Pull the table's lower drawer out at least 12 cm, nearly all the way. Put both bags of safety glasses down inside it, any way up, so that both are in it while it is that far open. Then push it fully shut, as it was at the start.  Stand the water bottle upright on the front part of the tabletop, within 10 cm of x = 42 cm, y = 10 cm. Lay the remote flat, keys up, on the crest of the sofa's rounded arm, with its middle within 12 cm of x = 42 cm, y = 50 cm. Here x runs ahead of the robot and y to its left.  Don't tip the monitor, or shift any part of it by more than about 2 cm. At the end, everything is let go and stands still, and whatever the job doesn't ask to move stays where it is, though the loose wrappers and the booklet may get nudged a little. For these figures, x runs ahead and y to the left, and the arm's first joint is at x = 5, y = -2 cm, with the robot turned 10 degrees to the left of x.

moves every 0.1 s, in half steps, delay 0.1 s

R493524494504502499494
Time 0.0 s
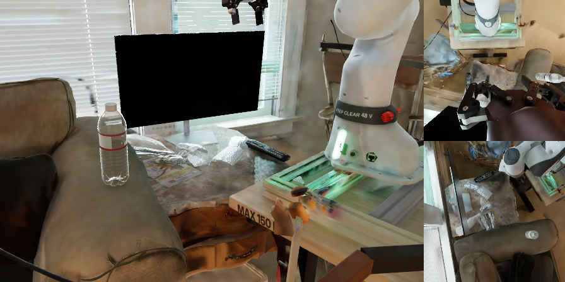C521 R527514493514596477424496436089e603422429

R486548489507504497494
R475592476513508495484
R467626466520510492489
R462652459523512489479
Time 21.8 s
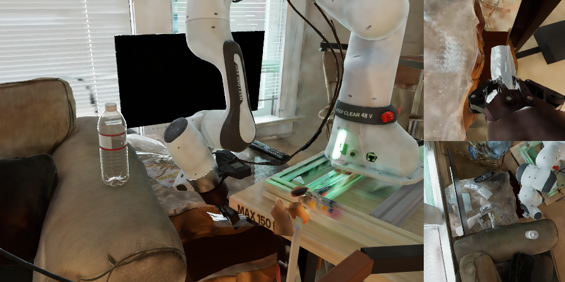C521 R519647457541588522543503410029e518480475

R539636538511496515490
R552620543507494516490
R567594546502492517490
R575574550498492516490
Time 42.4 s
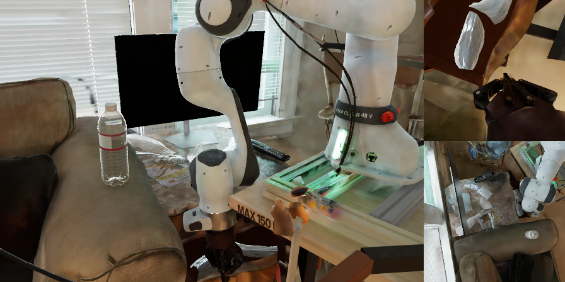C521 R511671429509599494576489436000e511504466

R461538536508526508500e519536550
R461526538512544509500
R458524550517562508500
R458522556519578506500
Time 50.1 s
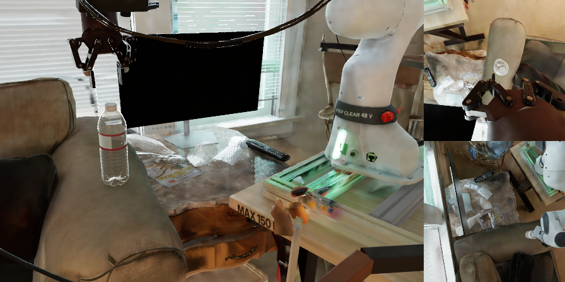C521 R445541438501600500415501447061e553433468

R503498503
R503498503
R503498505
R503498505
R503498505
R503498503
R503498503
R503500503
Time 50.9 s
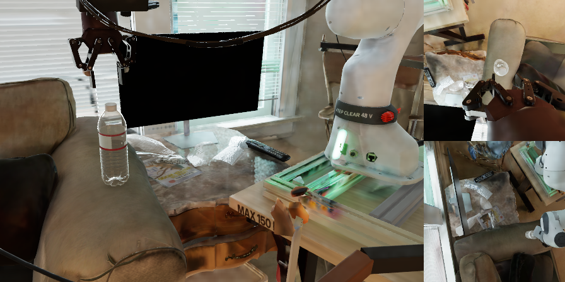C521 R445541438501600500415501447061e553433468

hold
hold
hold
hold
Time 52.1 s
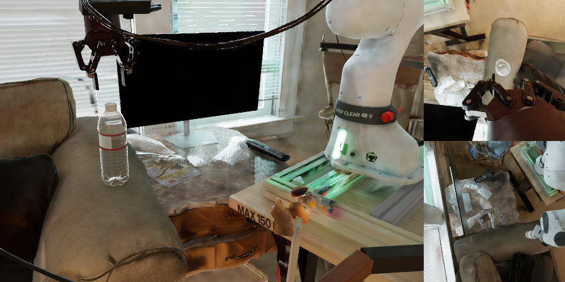C521 R446544440502600501415502447059e553433468

R488578491499498504495
R487574487
R485552484
R486536482
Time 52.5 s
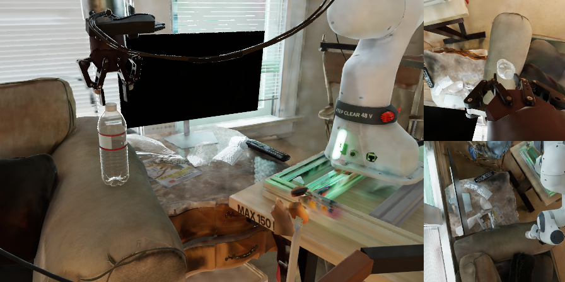C521 R447553441502600501416502446053e551435469

R486522482
R485516484
R485516484500502502460
R485516484500502502460
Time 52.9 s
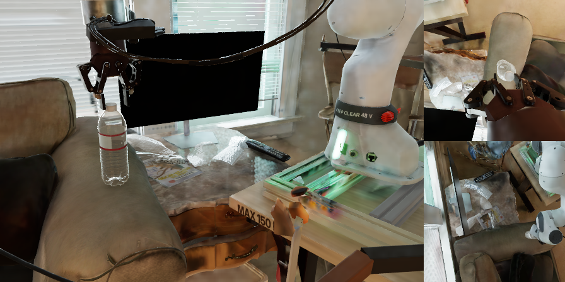C521 R447554440501600501416502446050e550436470

R487514485498502502460
R488510489498502502461
R491504496498502500470
R494504501498500500473
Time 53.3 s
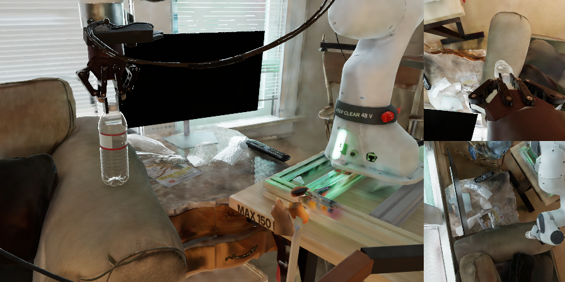C521 R445555438500600501416501447027e548437471

R498504502498500500473
R500504500498500498473
R502504500
R502504500
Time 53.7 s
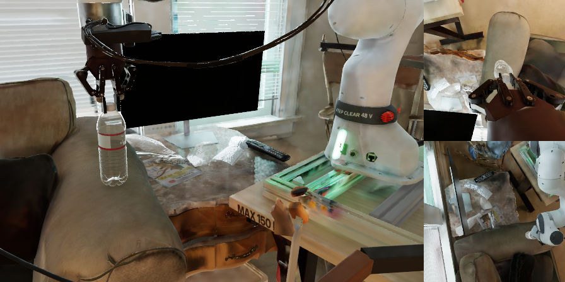C521 R444555438500600500415500447027e548437471

R504504501
R504504501
R504486501
R506470501
R506452501e521478478
R508436500e529470472
R512442501
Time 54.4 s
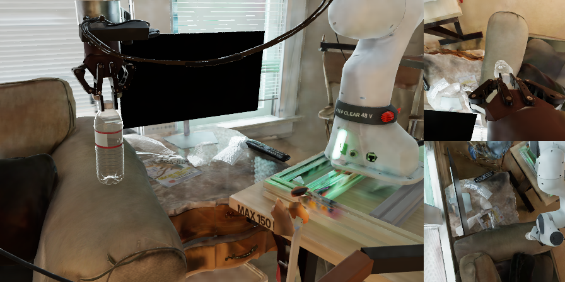C521 R443554438500600500415500447027e548437471

R518452504
R521466507503496497490
R523474507503496497490
R525478508
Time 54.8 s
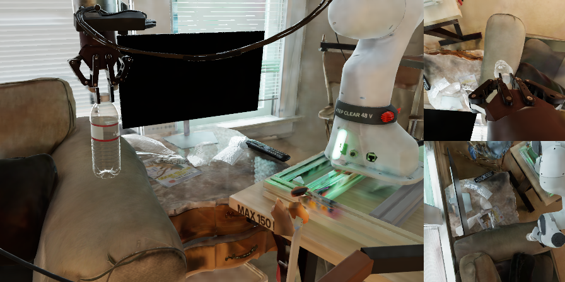C521 R442550438499600500415499448027e549436470

R525478508
R521480507
R517488506
R514496503
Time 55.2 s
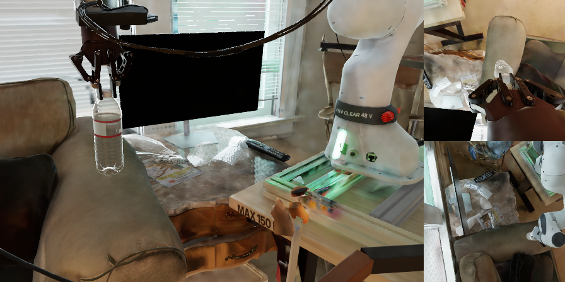C521 R444547438501600500415501447027e551434469

R508500502
R502502500
hold
R494502499
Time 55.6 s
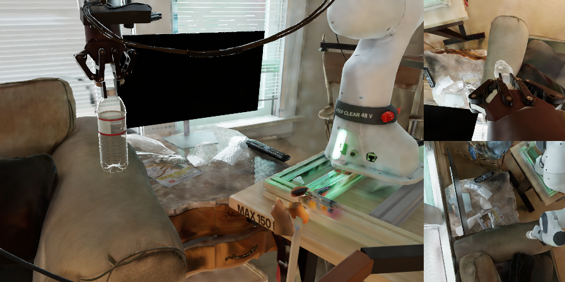C521 R446547439501600501416502446027e552433467

R495502497
R495502497
R495502497
R495502497
R495502497
R495502497
R495502497
R495502497
R497502497
R497502497
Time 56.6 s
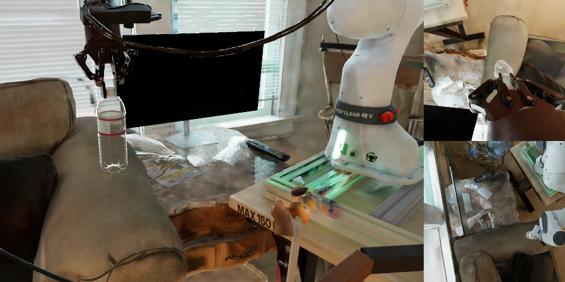C521 R445547439501600501415501447027e552433467

hold
hold
hold
hold
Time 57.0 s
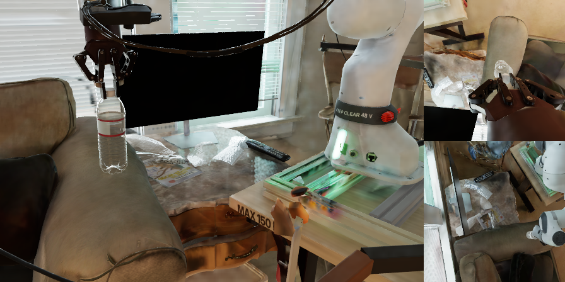C521 R445547438501600500415501447027e552433468

R516498518
R535498537
R570500569
R602502599
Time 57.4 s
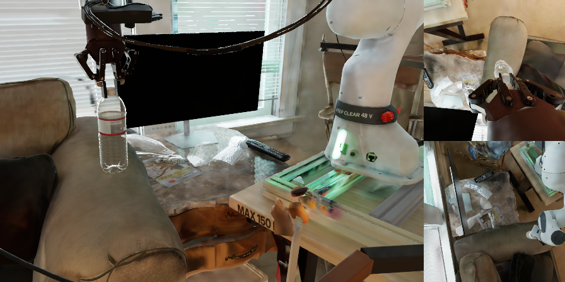C521 R447547441501600498416499446027e556432468

R628508622508500500490
R645514636513502499490
R652530643519502498490e573446242
R656546653525502498490e548464244
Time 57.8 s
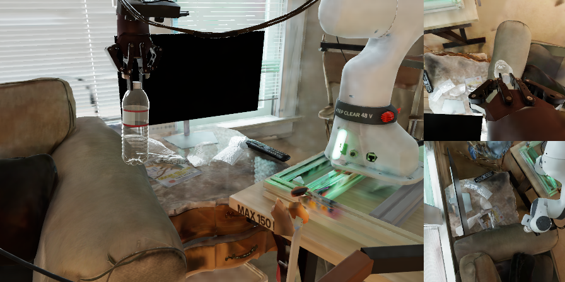C521 R462547453500599486416493446027e567426460

R654558671533502499490
R643548672537502500490
R632548651529502500490
R626558631520500501490
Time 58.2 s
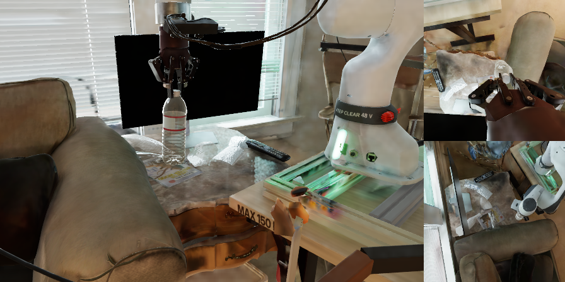C521 R483557476501600495416498447027e571422443

R621570618512500501490
R620578613508500500490
R615586608507498497490
R605594598
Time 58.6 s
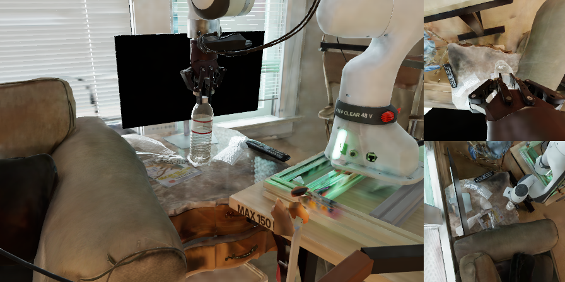C521 R501567495501600502415502447027e572423449

R573600566
R543604535493502505490
R515598506490504506490
R500586492491504504490
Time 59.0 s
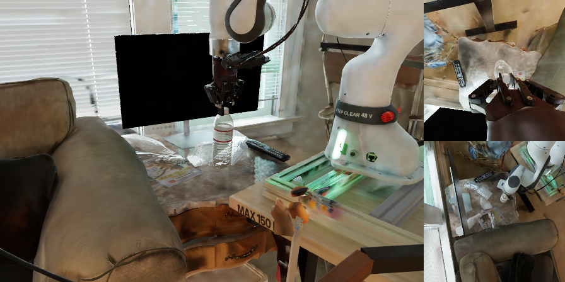C521 R513581506501600503416503445027e575426469

R488562489
R483542494
R486522499
R490510500e481506502
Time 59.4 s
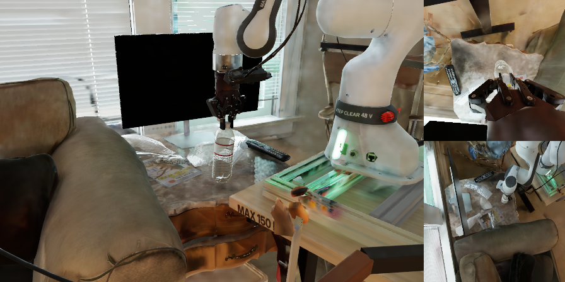C521 R513589504500600498416499446027e575431481

R494504501e485500494
hold
R500500498504502499540
R500500498504502499540
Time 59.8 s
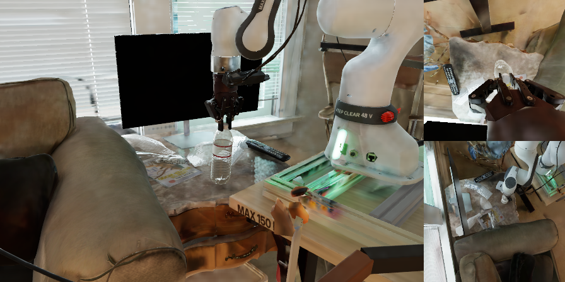C521 R512590505500600499416500446027e574432482

R502500498504502499540
R504498499502502498534
R504498501502500498525
R503496503502500498516
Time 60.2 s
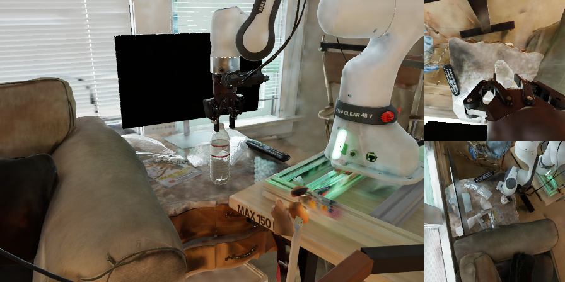C521 R511590504500600500415500447064e573432482

R503496503502500498506
R504496501
R504496501
R504498501
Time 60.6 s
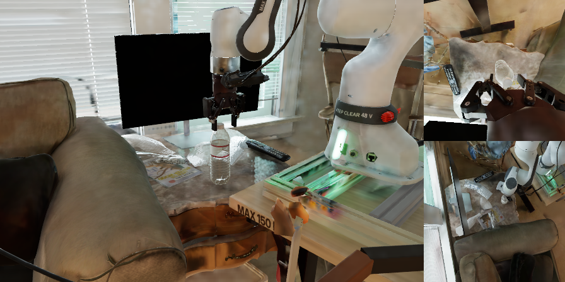C521 R511590505500600500415501447071e573432482

R504498499
R505500497
R505500497
R504500499
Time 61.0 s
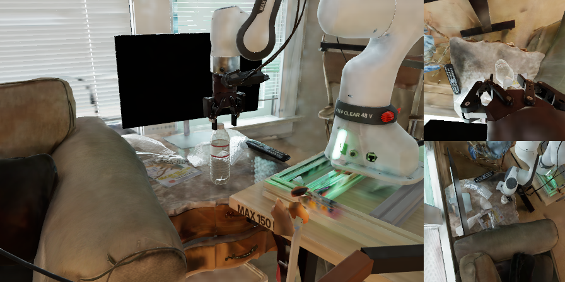C521 R512590505501600501415501447071e573431481

hold
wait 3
R500478500
R500454500
R519436525
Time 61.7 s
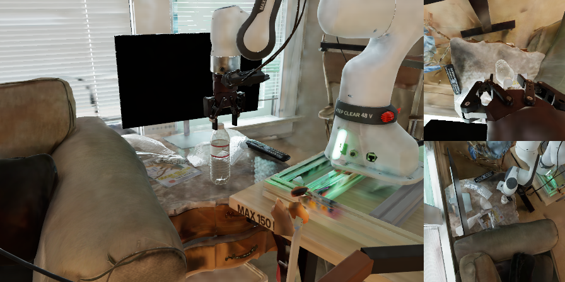C521 R511588504501600500415501448071e574430479

R543428555
R575450593
R596474618
R598508627500494502504
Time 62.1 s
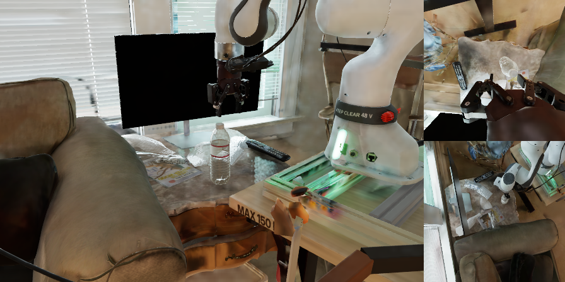C521 R519580515502600502415503448071e578427473

R592532628495492503500
R578562625495490505500
R565588621492488506500
R556612615492486508500
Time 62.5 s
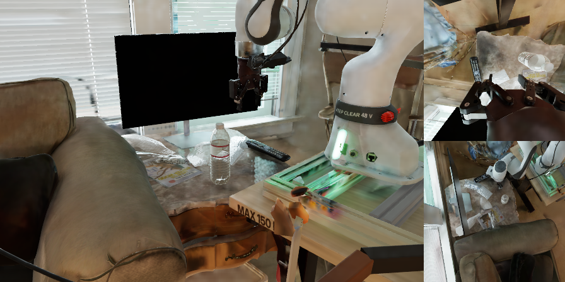C521 R537583534505600505416507447075e584429480

R548628614491486510500e534606656
R544636613491486510500e529616650
R544640613492484508500
R543638608494484507500
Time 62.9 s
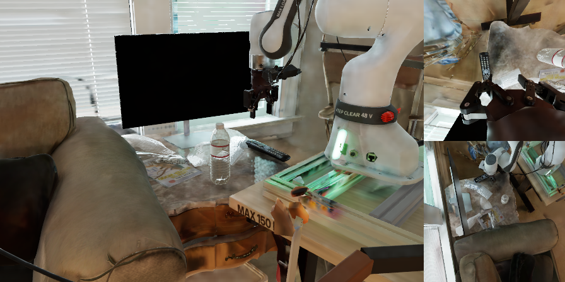C521 R548597550504600503418505443075e589440496

R544636604494484507500
R534620586494486507500
R523604569496488507500
R509578543497492505500
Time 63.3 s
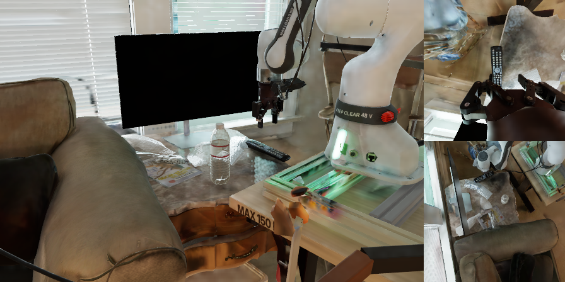C521 R556610563503600502421504439075e592451507

R501558523497494505500
R496542507497494505500
R496534499497494505500
R497532497497494503500
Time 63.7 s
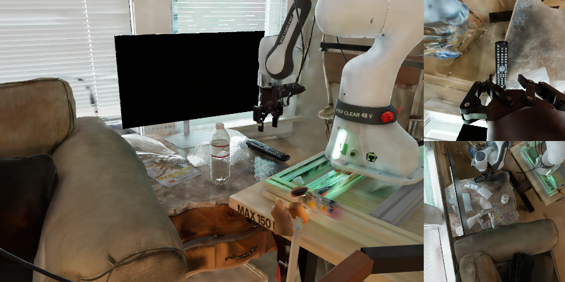C521 R556613567503600502421503439075e593456511

R497532495497494503500
R499530496497496503500
R498524498
R500514502
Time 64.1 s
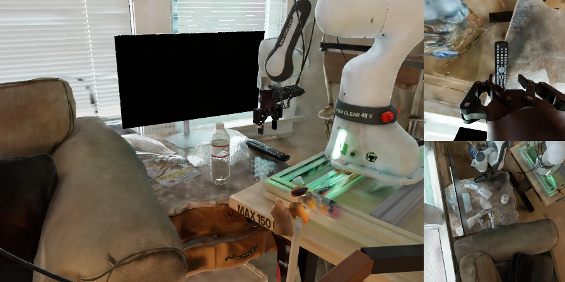C521 R556617566502600501423502437075e593458512

R502504502
hold
R500494500
R500494498
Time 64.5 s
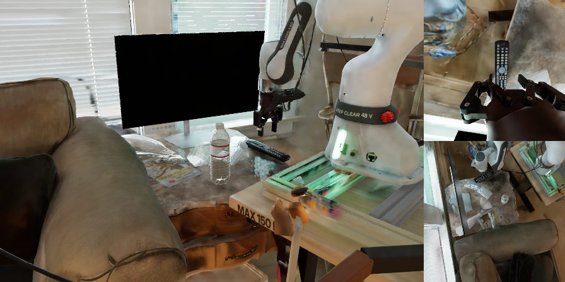C521 R556618566501600501423501437075e594460513

R500494498
R500494498
R500494498
R500494498
R500494498
R500494498
R500494498
R501494496
R499496496
R499498494
R499498494
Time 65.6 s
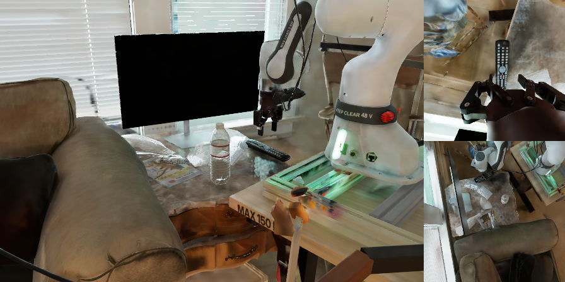C521 R556617567501600501423501437075e594459513

R499500494
hold
hold
hold
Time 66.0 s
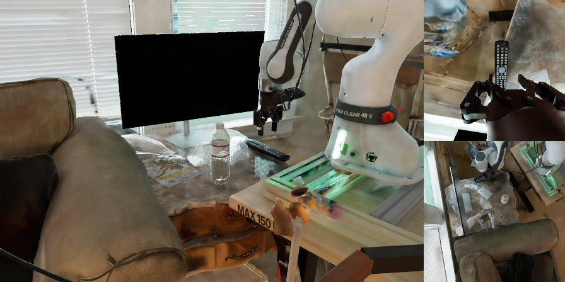C521 R556617566501600501423501436075e594459513

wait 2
R500518500
R500536500
R500560500
R500582502
R496594507
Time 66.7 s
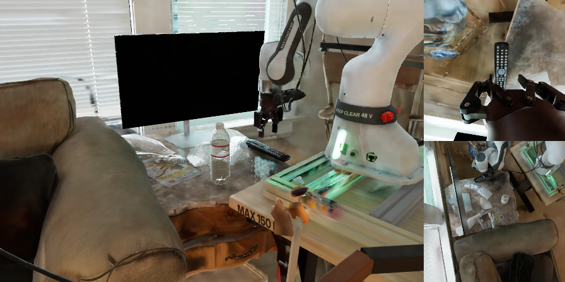C521 R557620564502600500423502436075e593461514

R495600513
R494592517
R494584519
R494564519
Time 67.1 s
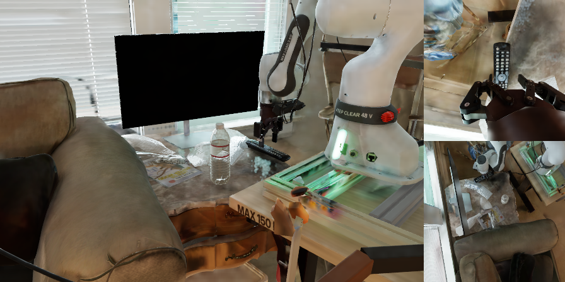C521 R557630564502600500423501436075e591468518

R496546518
R496534516
R499526514
R497524512502500502460
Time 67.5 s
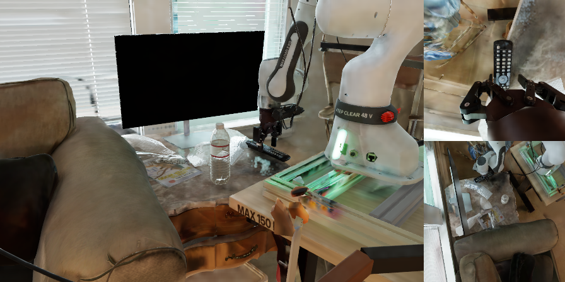C521 R556633565502600500423501436075e590472519

R497524512502500502460
R498524508502500502460
R499520506502500502460
R500512502500500500460
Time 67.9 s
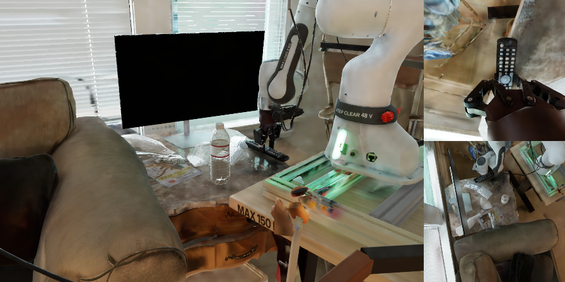C521 R556635566501600501423501436047e590473520

R498510500500500500460
R498510500500500500460
R498510498498500500460
R498510498
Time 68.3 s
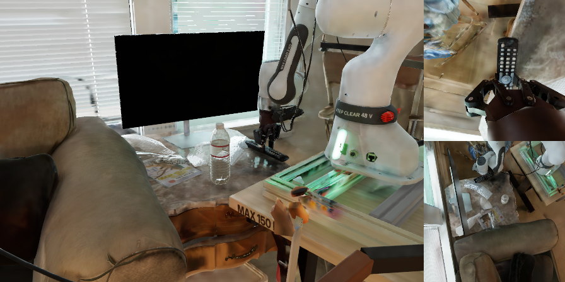C521 R556635566501600501423501436047e590473520

R500510498
R501510496
R501510496
R499490496
R499472496
R501440496
R501408496
R503390495
R511384486e519400451
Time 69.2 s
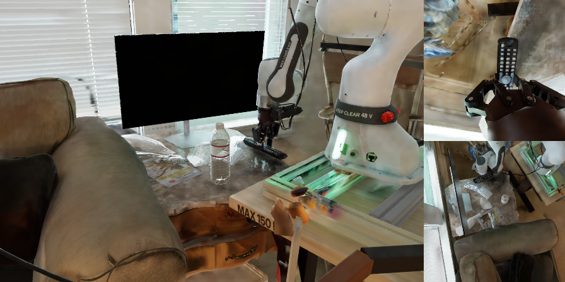C521 R554630569500600502422501437047e591470519

R515408479
R517432471
R513454468494498499490
R511466470494498499490
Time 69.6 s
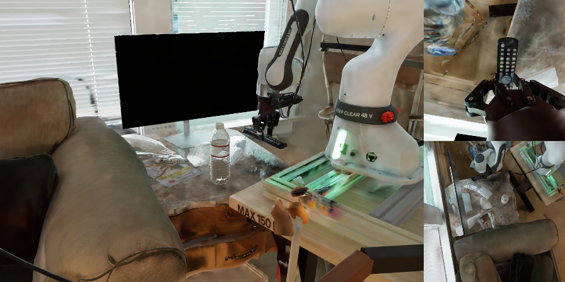C521 R555622569500600503422502437047e592464516

R510470474
R511470478
R510470484
R509474490
